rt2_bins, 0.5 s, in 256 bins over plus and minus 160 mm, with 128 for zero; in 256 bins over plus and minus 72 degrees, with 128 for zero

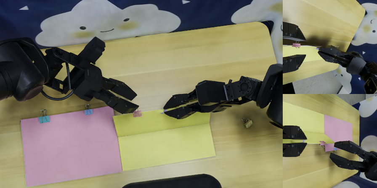R 300 -78 119, -2 70 -71, 100 3 0, 9. L 331 28 150, -34 -72 -61, -86 -3 51, 39. Camera 156 25 1018, 22 -3 -98, -13 -99 0

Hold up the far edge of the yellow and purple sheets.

0 154 129 98 129 128 128 255 131 141 148 128 128 128 161
